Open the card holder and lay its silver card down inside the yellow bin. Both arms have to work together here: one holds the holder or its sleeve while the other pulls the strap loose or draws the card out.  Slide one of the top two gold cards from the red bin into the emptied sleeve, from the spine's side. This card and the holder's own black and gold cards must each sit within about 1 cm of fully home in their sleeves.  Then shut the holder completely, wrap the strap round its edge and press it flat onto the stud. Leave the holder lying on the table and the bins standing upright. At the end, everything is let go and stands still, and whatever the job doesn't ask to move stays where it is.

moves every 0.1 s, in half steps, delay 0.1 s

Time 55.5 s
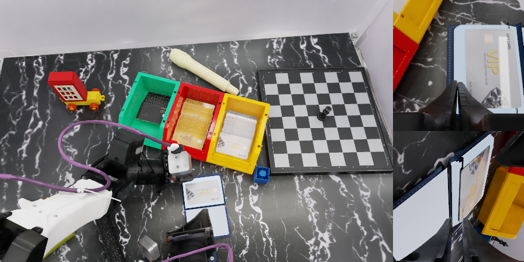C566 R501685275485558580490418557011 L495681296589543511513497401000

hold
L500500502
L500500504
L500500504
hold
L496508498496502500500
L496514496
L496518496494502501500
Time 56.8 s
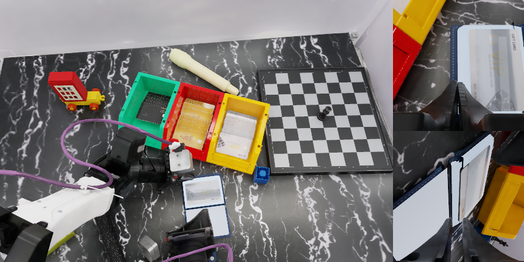C566 R501685275485558580490418557011 L496683297590543510513497401000

L493522487492500503500
L491520487492500503500
L491520487492500503500
L491520487492500503500
L491520487492500503500
L491520487494500503500
L491520487494500503500
L493520487494500503500
L493520487492500503500
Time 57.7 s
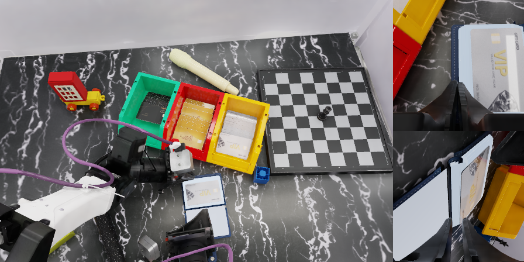C566 R501685275485558580491418557011 L496683298590543510513496401000

L493520485492500503500
L493518487494500503500
L493518487494500503500
L493518487493500505500
L493516487493500505500
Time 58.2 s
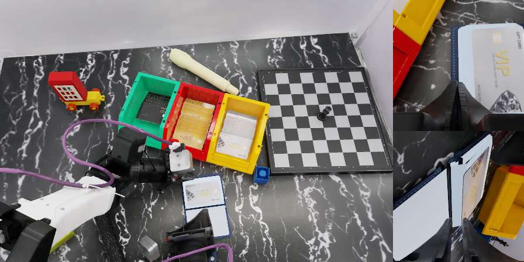C566 R501685275485558580491418557011 L496683297590542510512497401000

L493516489493500505500
L493514491494498503500
L493514491494498503500
L495514491494498503500
L495514491492498503500
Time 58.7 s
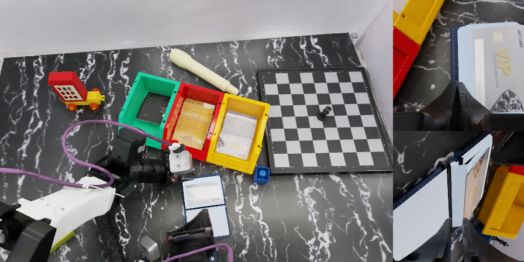C566 R501685274485558580490418557011 L496683297590542510512497401000

L495514491492498503500
L495514491492498503500
L495514489492498503500
L495514489494500503500
L495514489494500503500
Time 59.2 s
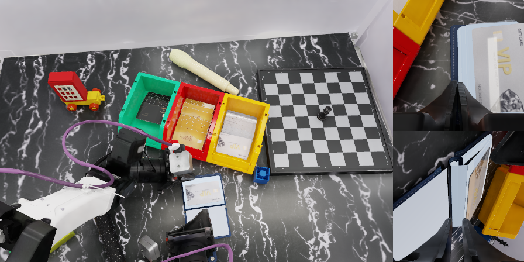C566 R501685274485558580490418557011 L496683297590542509512498401000

L495514491491498505500
L495514489491498505500
L495514491491498505500
L495514493491498505500
L492514495491498505500
L494514495491498505500
L494514495491498505500
L494514495491498505500
L494514495491498505500
L494514495491498505500
L494514495491498505500
L494514495491498505500
L494514495491498505500
L494514495491498505500
L494514495491498505500
L494512495491498505500
L494514495491498505500
L494512495491498505500
L494512495491498505500
L494514495491498505500
L494514497491498505500
L494514497491498505500
L494514499491498505500
L494514499493498505500
L494514499493498505500
L494512499493496505500
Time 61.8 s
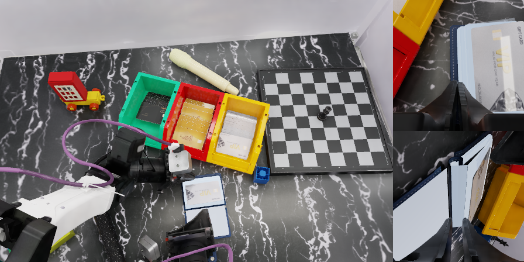C566 R501685274485558580490418557011 L496683297591541508511497401000

L496512500493496505500
L496514500493496505500
L494514499493496505500
L494514499493496505500
L494514499493496505500
L494514499493496505500
L494514499493496505500
L494512499493496505500
L496512500493496505500
L496514500493496505500
L494514499493496505500
L494514501493496505500
L494514503493496505500
L496514504493496505500
L496514504493496505500
L496512502493496507500
L494512503493496507500
L494512503493496507500
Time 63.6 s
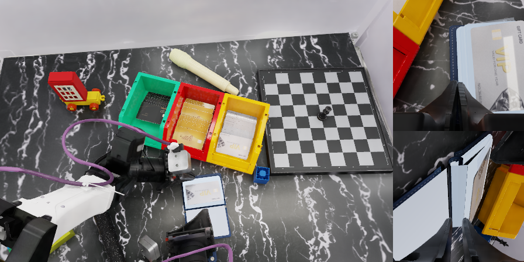C566 R501685274485558580490418557011 L496683297591541508510496401000

L494512503495496508500
L496512502495496506500
L496512502495496506500
L494512503495496506500
L494512503495496506500
L496512504495496506500
L496512502495496506500
L496512502495496506500
L496512502495496506500
L496512504495496506500
L495512506495496506500
L493512505495496506500
L495512508495496506500
L495512506495496506500
L495512506495496506500
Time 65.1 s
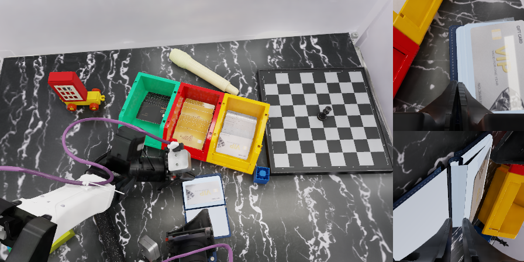C566 R501685274485558580490418557011 L496683297591541507510495401000

L495512506497496508500
L495512506497496508500
L495512506497496508500
L493512507497494506500
L493512507497494506500
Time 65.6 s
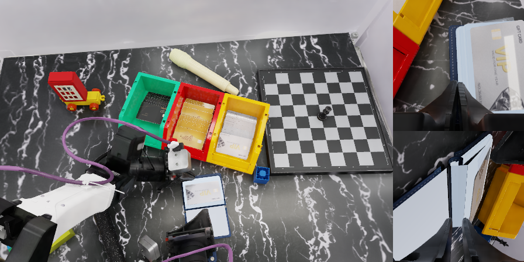C566 R501685274485558580490418557011 L496683297591541507509495401000

L493512507497494506500
L495512506497494506500
L495512506497494506500
L495512506497494506500
L495512508497494506500
L495512508497494506500
R499494506512502503500 L495512508497494506500
R501488510524504504500 L495512508497494506500
R500488516528504505500 L495512508497494506500
R506494521526504500500 L495512508497494506500
R512504519518502496500 L495512508497494506500
R514510517513502493500 L495512508497494506500
R516512518509502493500 L495512508497494506500
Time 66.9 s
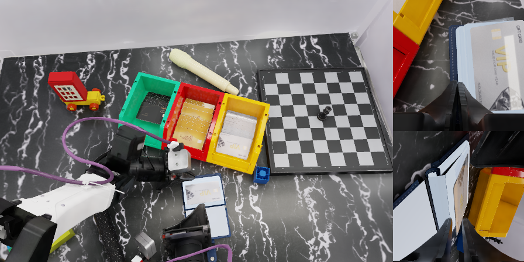C566 R499682278483548586496413548011 L496683297591541507509495401000

R516514518507502493500 L495512508497494506500
R518516520505502492500 L495512508497494506500
R520516520503502492500 L495512508497494506500
R519516514503502492500 L495512508497494506500
R517516508503500492500 L495512508497494506500
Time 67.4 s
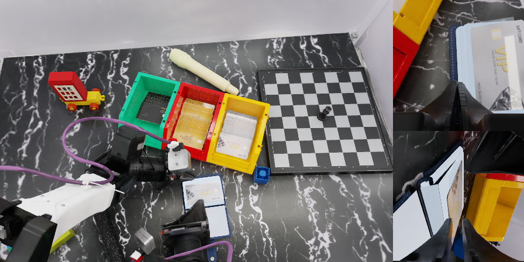C566 R498682280483546587496411546011 L496683297591541507509495401000

R516516503501500492500 L495512508497494506500
R518516504501500494500 L495512508497494506500
R518516502501500494500 L495512508497494506500
R518516502501500494500 L495512508497494506500
R516516501501500494500 L495512508497494506500
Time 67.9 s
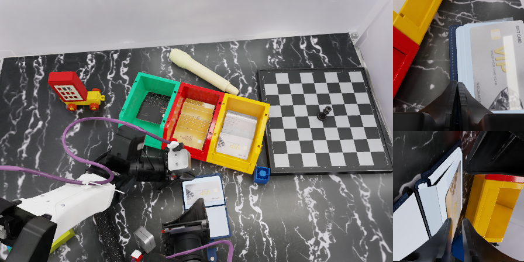C566 R498683281483546587495411546011 L496683297591541507509495401000

R512512503 L495512508497494508500
R508506503 L495512508497494508500
L493512507497494506500
L493512507497494506500
L493512507497494506500
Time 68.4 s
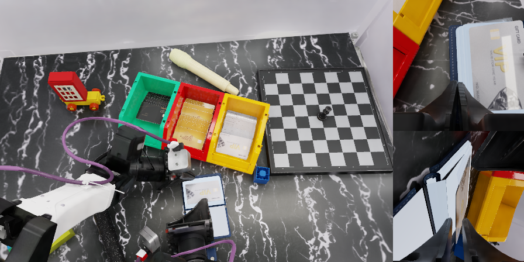C566 R500685281485546587493411546011 L496683297591541507509495401000

L495512508497494508500
L495512508497494508500
L495512508497494506500
L493512507497494506500
R500498502 L493512507497494508500
R500500504 L495512508497494508500
R500500504 L495512508497494506500
R500500504 L493512507497494508500
L493512507497494508500
L495512508497494506500
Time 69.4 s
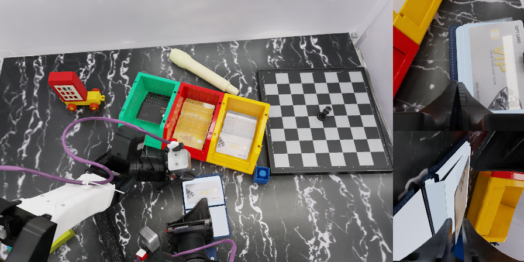C566 R500685282484546587493411546011 L496683297591541507509495401000

L495512508497494506500
L493512507497494508500
L495512508497494508500
L495512508497494506500
L493512507497494506500
L493512507497494508500
L495512508497494508500
L495512508497494508500
L493512507497494508500
L493512509497494506500
L493512507497494506500
R498502500502500500489 L495512508497494508500
R498502500504500500489 L495512508497494506500
R498502500504500500494 L495512508497494506500
L493512507497494508500
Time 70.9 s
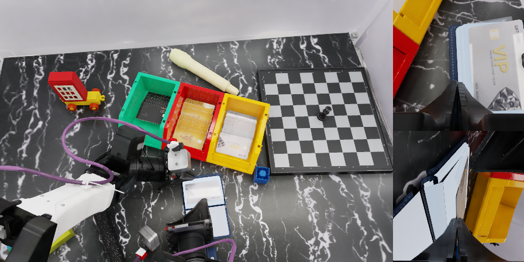C566 R500685282484545588493411545001 L496683297591541507509495401000

L495512508497494508500
L495512508497494508500
R503498492504500498500 L493512507497494506500
R503496488508502499500 L493512509497494506500
R505496484510502499500 L493512507497494508500
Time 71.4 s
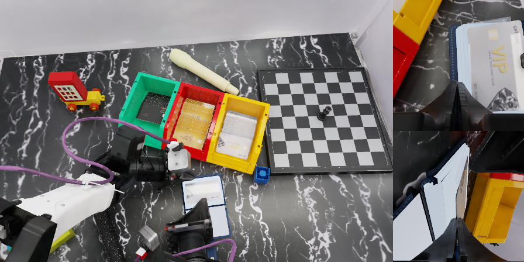C566 R500685282484544588494410544001 L496683297591541507509495401000

R504492480510502501500 L495512508497494508500
R504492478508500501500 L495512508497494506500
R502490478 L493512507497494506500
R502490480 L493512507497494508500
R502488478 L495512508497494508500
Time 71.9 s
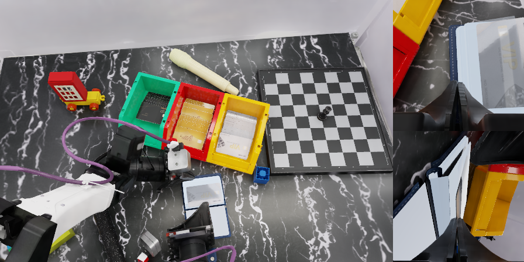C566 R501685280485541590493409540001 L496683297591541507509495401000

R504488476 L495512508497494508500
R506486476 L493512507497494508500
R506486480 L493512507497494508500
R505488486 L493512507497494508500
R503488490 L493512507497494508500
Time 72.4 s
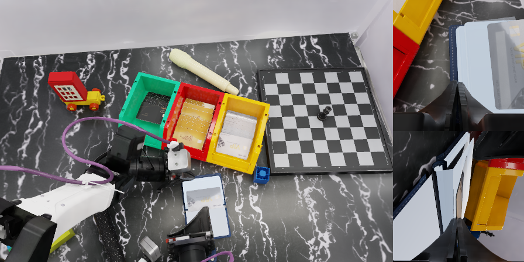C566 R501684277485539591493408539001 L496683297591541507509495401000

R503488492 L493512507497494508500
R501488492 L493512507497494508500
R501488492 L493512507497494508500
R501488492 L493512507497494508500
R499490494 L493512507497494508500
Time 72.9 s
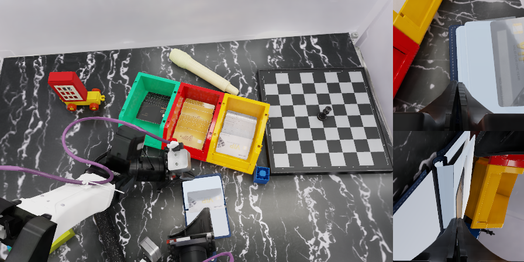C566 R502684276486540591493408539001 L496683297591541506509495401000

R498492498 L493512507497494508500
R498496500 L493512507497494508500
L493512507497494506500
L495512508497494506500
L495512508497494508500
L495512508497494508500
L493512507497494508500
L493512509497494508500
L493512507497494508500
L495512508497494506500
L495512508497494506500
R499498488498500502500 L493512507497494506500
R500496476496500502500 L493512507497494506500
R502494462492500499500 L495512508497494508500
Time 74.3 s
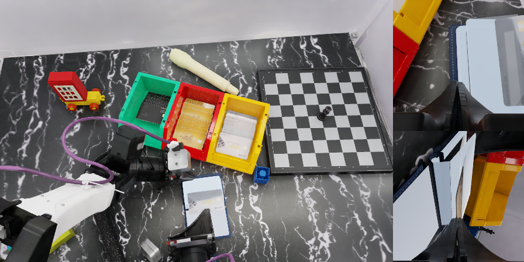C566 R502683275485540590494408539001 L496683297591541506509495401000

R504494456492500497500 L495512508497494508500
R508490457490502497500 L495512508497494506500
R508488457488504497500 L493512509497494506500
R517464473482504496500 L495492514502494504500
R525444488474504498500 L498474518508494503500
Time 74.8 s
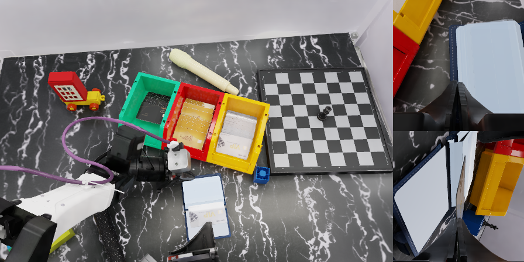C566 R503681267484544588493410544001 L496683297591541506509495401000

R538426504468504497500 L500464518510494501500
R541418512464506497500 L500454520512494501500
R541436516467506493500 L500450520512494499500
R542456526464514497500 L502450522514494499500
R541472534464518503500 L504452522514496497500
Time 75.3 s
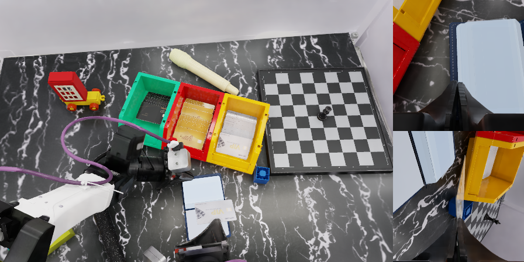C566 R507666268483556581499418557001 L495683297590543507511494401000

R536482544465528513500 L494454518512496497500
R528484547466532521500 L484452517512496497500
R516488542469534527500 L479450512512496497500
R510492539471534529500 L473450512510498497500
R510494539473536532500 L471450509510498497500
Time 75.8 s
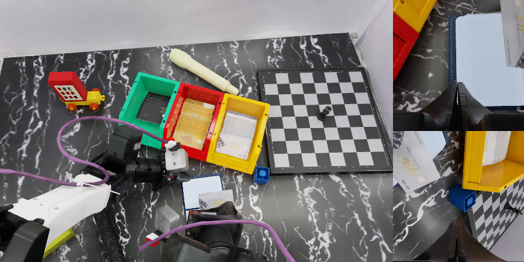C566 R513662277491568572519430569000 L493683296589544508512493401000

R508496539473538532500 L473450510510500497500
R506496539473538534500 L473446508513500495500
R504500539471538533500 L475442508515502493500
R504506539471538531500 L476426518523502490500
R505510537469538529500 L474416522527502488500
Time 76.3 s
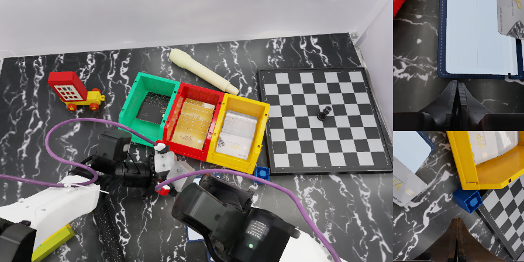C566 R515658285491575566549445568000 L485686293587549506515486402000

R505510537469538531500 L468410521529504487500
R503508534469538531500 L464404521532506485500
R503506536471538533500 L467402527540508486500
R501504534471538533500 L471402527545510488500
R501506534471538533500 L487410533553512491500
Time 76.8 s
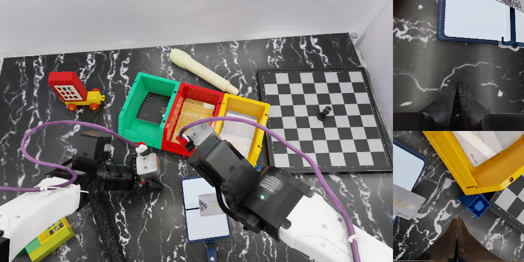C566 R517657293491581558574466559000 L476683291586551508517486403000

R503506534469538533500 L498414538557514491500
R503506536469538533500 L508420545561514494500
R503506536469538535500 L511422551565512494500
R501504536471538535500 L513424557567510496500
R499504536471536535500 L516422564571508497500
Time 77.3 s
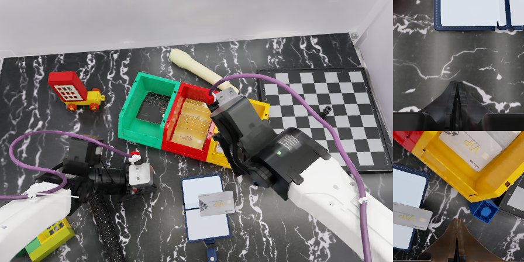C566 R519656302487586550591489541000 L473682290585551509512498401000

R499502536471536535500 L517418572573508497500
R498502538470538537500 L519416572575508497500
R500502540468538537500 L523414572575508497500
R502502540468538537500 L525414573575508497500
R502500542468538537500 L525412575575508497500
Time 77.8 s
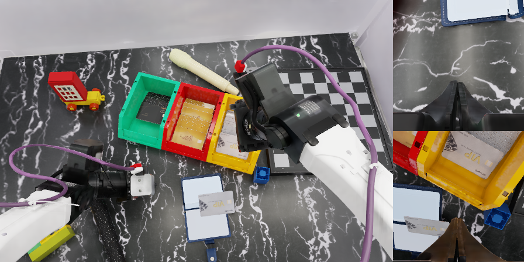C566 R521654310480588543598513518000 L472683292583553515508516402000

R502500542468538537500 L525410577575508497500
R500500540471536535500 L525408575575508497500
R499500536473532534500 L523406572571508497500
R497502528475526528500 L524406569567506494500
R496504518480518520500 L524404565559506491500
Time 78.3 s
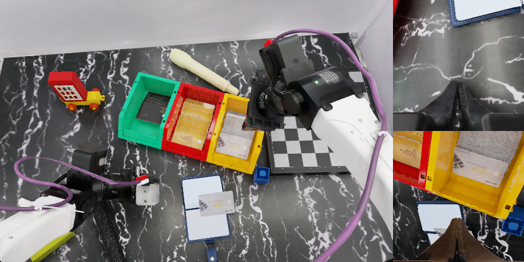C566 R523652319473589538595532493000 L473685294581554521502534406000

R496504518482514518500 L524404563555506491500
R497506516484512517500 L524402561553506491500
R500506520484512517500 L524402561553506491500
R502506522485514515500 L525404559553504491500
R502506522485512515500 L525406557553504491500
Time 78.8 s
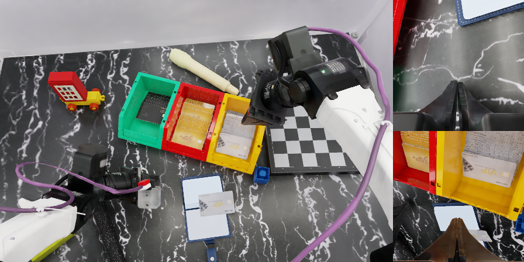C566 R523651322469588536590539482000 L473684296580554525500542409000

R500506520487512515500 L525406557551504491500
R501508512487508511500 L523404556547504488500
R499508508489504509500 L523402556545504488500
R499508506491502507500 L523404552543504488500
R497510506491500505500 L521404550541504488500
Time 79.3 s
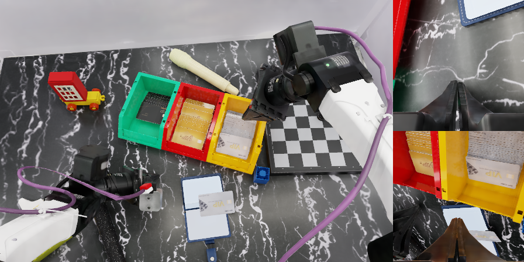C566 R523650324467588535587542476000 L473684297580554527498547412000

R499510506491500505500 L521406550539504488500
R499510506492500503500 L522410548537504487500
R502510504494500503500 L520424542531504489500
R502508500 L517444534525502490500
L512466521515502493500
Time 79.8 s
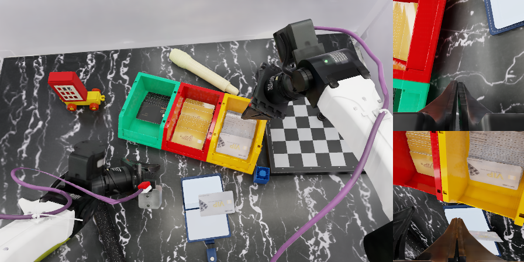C566 R523651325466588533587543474000 L475676302582548533499558418000

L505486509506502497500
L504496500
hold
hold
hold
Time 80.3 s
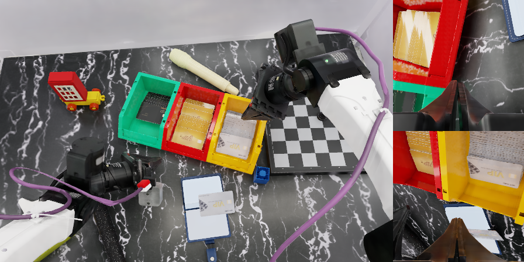C566 R523651325465588532586544474000 L476673304583544535500562422000

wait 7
R498502484505488490514
R495506469512478483514
R492508453517468473513
R491508443519460470500
R487492445527454468500
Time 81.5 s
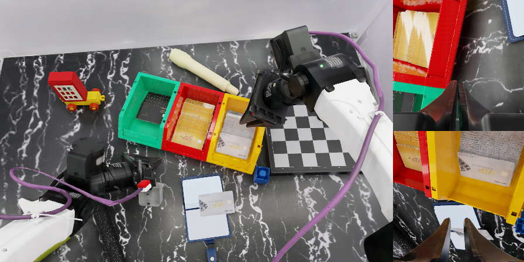C566 R523655321469590529590538481014 L476673303583544534500562421000

R491484451531452469500
R498488456531454467500
R500492460529454467500
R500496462529454467500
R500498462529454467500
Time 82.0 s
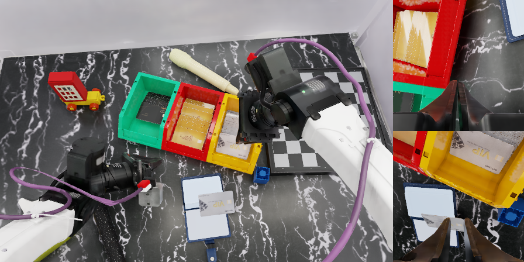C566 R520655311475591532597523510014 L476673303583544534500562421000

R500496462529454465500
R499492464531456467500
R499490466531456467500
R501494468531456467500
R503494470529456467500
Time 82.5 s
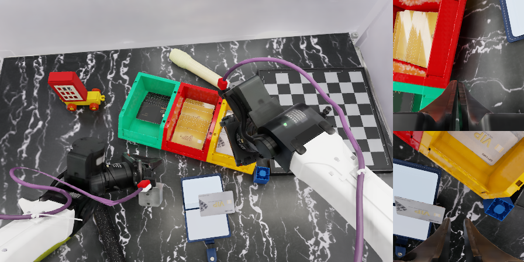C566 R519658300483591538591500540014 L476673303583544534500562421000

R501494470529456467500
R501494470529456467500 L505498494484498495500
R501492470531456467500 L509498487469496491500
R501492470531456467500 L514496479455496488500
R501492472531458467500 L517500469445496485500
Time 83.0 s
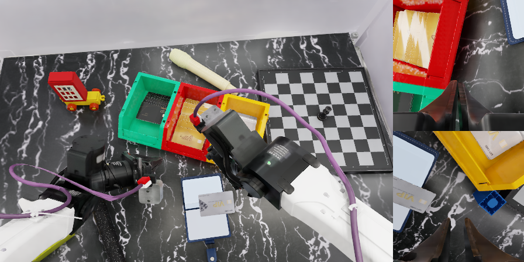C566 R518659293488589544577481561014 L477672304583545533501558418000

R501492472531458467500 L518504459437496484500
R501492472531458467500 L518510456433496484500
R501492470531458467500 L521512452431496484500
R501490472531458467500 L523516452431496484500
R499490470531458467500 L531522447429496483500
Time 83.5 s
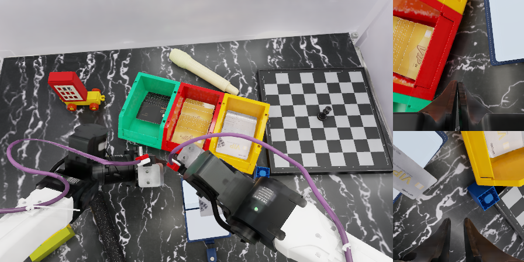C566 R517661285490585552553460575014 L480669301586545523508532406000

R499492470531458469500 L537524443431496484500
R499492468531460469500 L547522446445496487500
R499492468531460469500 L551520451459496490500
R497494468531460469500 L552520461474498494500
R495498465533460469500 L549524466484498497500
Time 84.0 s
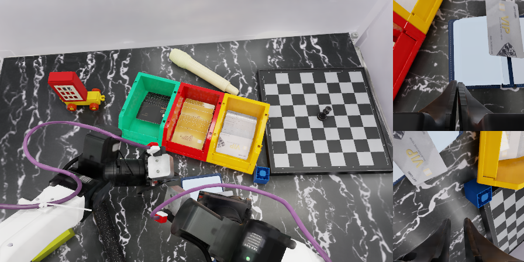C566 R516663276490580559522444580014 L488670293590543511511503401000

R493514465533464471500 L545532470488496499500
R487528465535466473500 L543536474490494501500
R484542476534478481500 L540536478492492503500
R483550490531486489500 L538536481494490503500
R486538503525496494500 L523532488496490504500
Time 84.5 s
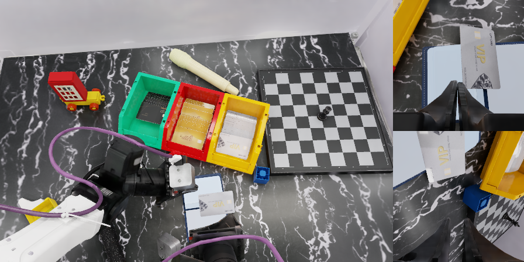C566 R514669268487573567494432573014 L499671287591542507509499400000

R489536509522500498500 L506530497496490504500
R487528507520502502500 L494528503496492504500
R487530505520500502500 L489526505496492504500
R494530501516500500500 L490528503496494504500
R496524502516502501500 L490528503496494504500
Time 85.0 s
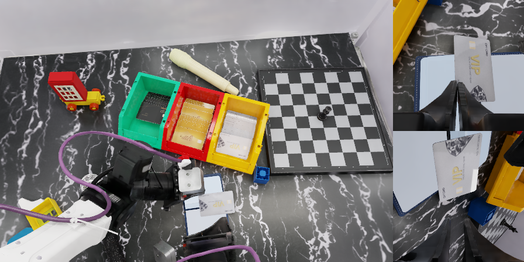C566 R511677268487569572491427568014 L502671285590542508510499400000

R496516502514502501500 L492524501496494502500
R498516502514502501500 L494516499
R500518500512502499500 L498504502
R504518500512504499500 L500496504
R504518500512504499500 L500496504
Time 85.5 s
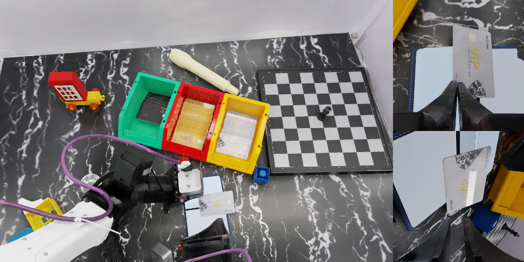C566 R509681268486566573491425566014 L501675285590543510512497401000

R506514499512504499500
R508508499512504499500
R508502499510502499500
R510500501510502499500
R512500501508502499500
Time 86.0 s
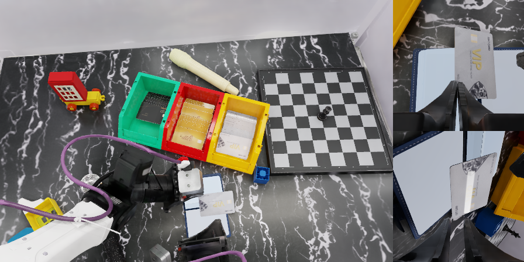C566 R508683268486565575492424565014 L501675285590543510512497401000

R512500501508504499500
R510500501506502499500
R504498500
hold
hold
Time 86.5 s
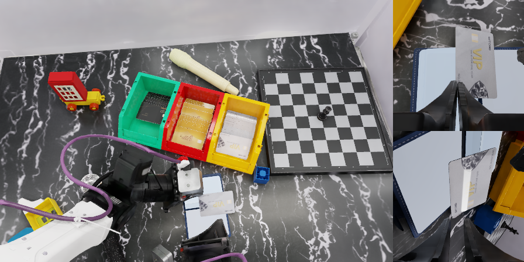C566 R509683268487563577492422562014 L501675285590543510513497401000

hold
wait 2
R500502500502500500500 L504508498
R500504500 L508516499
R500504502504500500500 L512524499
R500506502 L516530498500498500500
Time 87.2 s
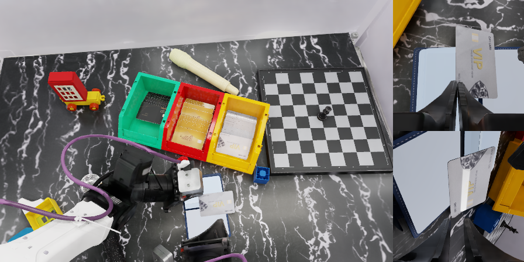C566 R509683268487562578492421561014 L501675286590543510513497401000

R500504504506500501500 L512522499
R500502504506498501500 L510512497
R498502504506498501500 L510506499
R498502504506498499500 L508510499
R495500506506498499500 L508516497
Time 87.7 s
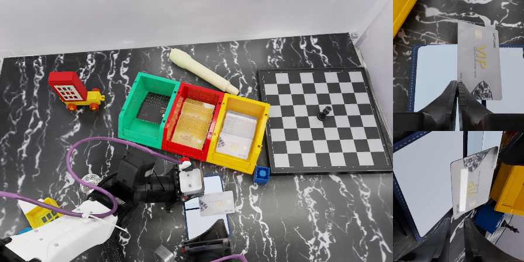C566 R510684268486560579493420560014 L502678286590543511514497401000

R497500506506496497500 L507520495
R497500506506496497500 L507520495
R497500506508496497500 L507518495
R498500504508496497500 L506518497
R498500504508496497500 L507520495
